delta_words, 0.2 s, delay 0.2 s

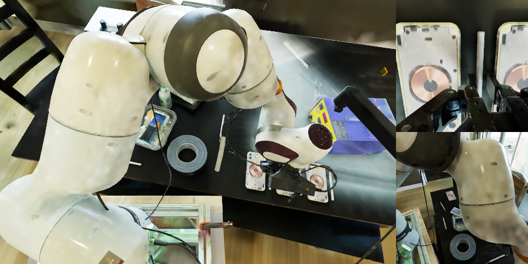R 312 792 216, 0 100 -1, -98 0 18, 21. Camera 809, 3 90 44, 100 -4 0

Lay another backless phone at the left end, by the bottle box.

R left 43 up 53 away 21 cw 1 close 1
